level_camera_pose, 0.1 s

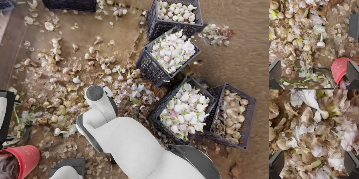R -117 853 109, -9 100 -2, 63 4 -78, 77. L -294 437 7, -2 100 -3, 3 -3 -100, 85. Camera 1067, 13 96 25, 99 -14 0
R471713277491600498563504422077 L427609252498600497503497400085

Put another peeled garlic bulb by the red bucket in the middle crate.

R460718274491600496551501414077
